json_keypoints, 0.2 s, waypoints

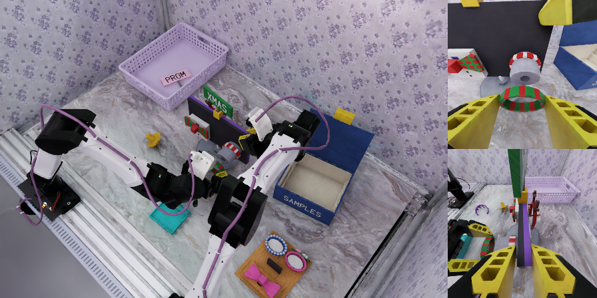R 449 -91 177, -1 88 -48, 100 1 1, 19. L 348 -59 95, 94 4 -34, 4 -100 -1, 61. Camera -68 -481 1057, 42 38 -82, 67 -74 -1
{"right": {"points": [450.2, -196.1, 234.6, 429.7, -90.9, 177.3, 468.8, -90.4, 177.5]}, "left": {"points": [235.2, -63.9, 135.9, 349.4, -99.8, 94.5, 346.3, -18.9, 94.9]}}

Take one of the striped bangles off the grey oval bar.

{"right": {"points": [450.3, -196.4, 234.5, 430.2, -91.1, 177.2, 468.8, -90.7, 177.5]}, "left": {"points": [221.8, -29.5, 144.6, 303.6, -72.9, 59.0, 304.9, 4.7, 56.1]}}
